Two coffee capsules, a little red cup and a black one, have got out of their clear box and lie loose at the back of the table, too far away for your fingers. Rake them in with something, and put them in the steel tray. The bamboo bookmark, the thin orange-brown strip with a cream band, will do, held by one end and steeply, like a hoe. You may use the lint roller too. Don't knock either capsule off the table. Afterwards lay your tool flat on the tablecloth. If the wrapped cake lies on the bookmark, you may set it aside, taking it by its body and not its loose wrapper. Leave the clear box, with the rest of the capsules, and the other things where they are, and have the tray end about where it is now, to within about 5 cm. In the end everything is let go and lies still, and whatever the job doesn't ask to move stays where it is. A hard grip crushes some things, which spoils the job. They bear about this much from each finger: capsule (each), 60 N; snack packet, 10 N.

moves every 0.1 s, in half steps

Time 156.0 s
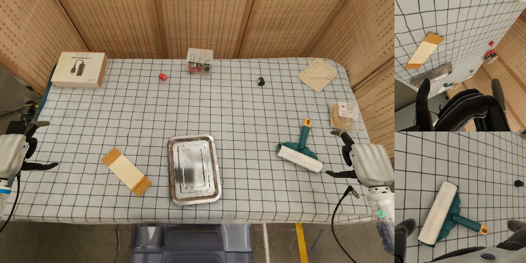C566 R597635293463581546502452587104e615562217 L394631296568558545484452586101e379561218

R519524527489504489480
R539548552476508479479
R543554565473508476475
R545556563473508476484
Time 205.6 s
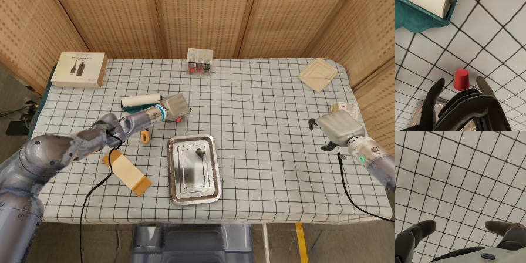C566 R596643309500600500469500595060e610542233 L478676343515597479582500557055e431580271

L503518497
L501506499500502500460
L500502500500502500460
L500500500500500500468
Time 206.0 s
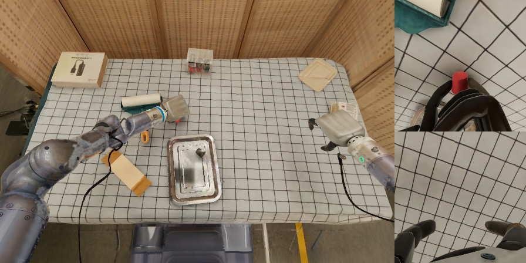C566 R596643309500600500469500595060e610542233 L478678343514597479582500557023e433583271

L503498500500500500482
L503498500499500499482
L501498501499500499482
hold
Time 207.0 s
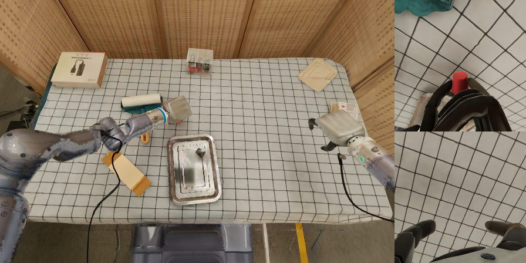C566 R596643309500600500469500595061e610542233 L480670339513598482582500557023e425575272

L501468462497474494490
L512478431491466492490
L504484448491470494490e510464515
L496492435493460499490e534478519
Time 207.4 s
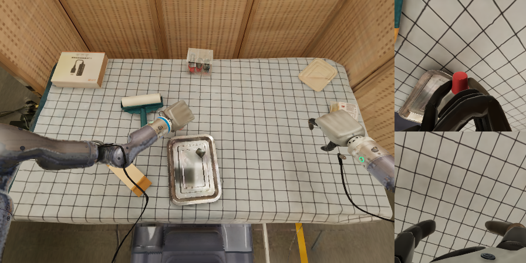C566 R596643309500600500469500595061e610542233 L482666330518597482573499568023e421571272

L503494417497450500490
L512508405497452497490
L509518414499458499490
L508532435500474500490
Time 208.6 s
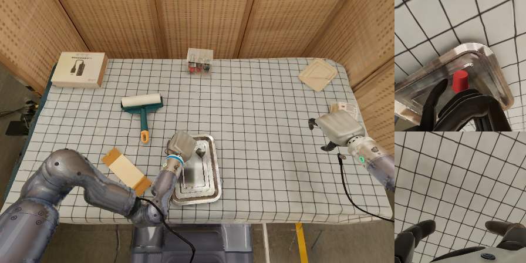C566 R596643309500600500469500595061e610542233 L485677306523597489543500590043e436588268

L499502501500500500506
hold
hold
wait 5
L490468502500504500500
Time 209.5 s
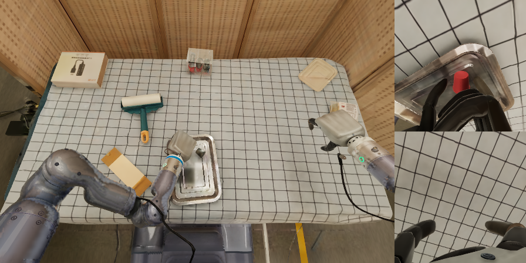C566 R596643309500600500469500595061e610542233 L484676306523597488544500590045e434587268

L480436503500510500500
L456424510500516500505
L439428513500520500505
L425432516501522501510
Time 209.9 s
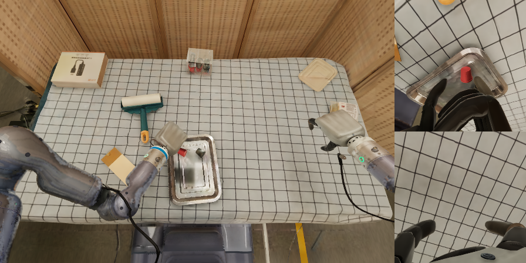C566 R596643309500600500469500595061e610542233 L475661308522596485554500584048e421571272

L424434515501522501510
L428440514501518501511
L436448511501514501509
L456464505501510501508
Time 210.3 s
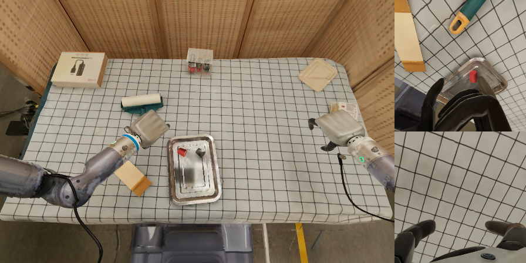C566 R596643309500600500469500595061e610542233 L463651310521596484563499578057e408554268

L473478502499506501505
L491492497
hold
hold
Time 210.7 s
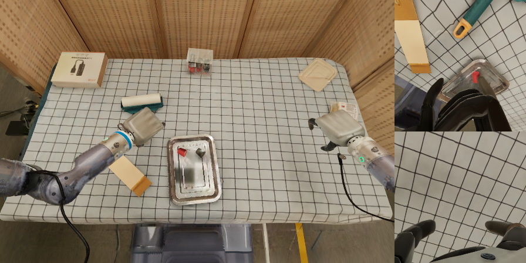C566 R596643309500600500469500595061e610542233 L459648311519597483565500576059e405550266

hold
hold
hold
hold
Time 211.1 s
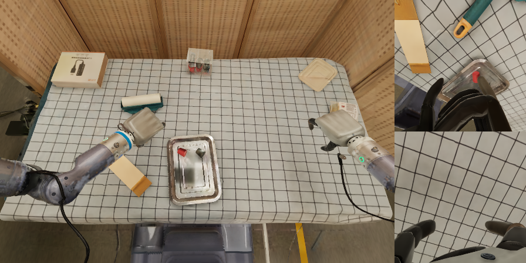C566 R596643309500600500469500595061e610542233 L459648310520597483565500576059e405550266

hold
hold
hold
hold
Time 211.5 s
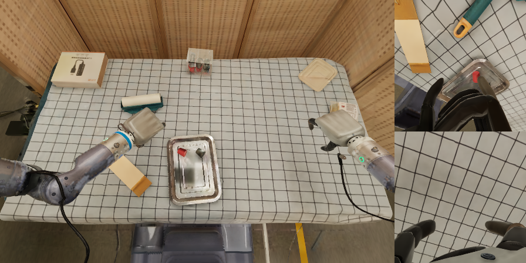C566 R596643309500600500469500595061e610542233 L459648310520597483565500576059e405550266

hold
hold
hold
hold
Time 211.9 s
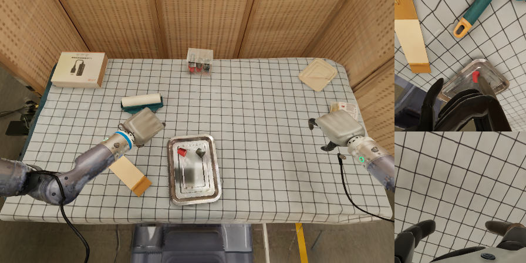C566 R596643309500600500469500595061e610542233 L459648310520597483565500576059e405550266

done
